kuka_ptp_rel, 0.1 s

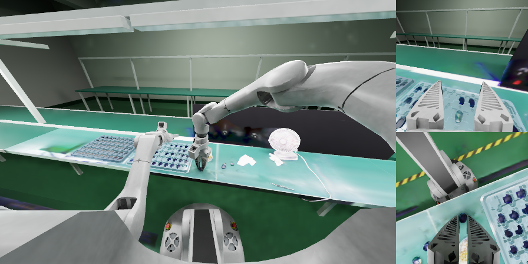R joints 18 -4 -134 -71 28 4 56, 272 3 20, 0 0 -100, 56 83 0, 23. L joints 67 0 -1 -101 0 55 -1, 512 237 111, 89 0 -46, 1 -100 1, 119. Base. Camera -237 25 570, 87 -1 -50, -1 -100 0

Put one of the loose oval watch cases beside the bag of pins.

R: PTP_REL {A1 0.32, A2 -0.09, A3 0.00, A4 -0.42, A5 0.00, A6 0.00, A7 0.11}
R: GRIP(45.6)
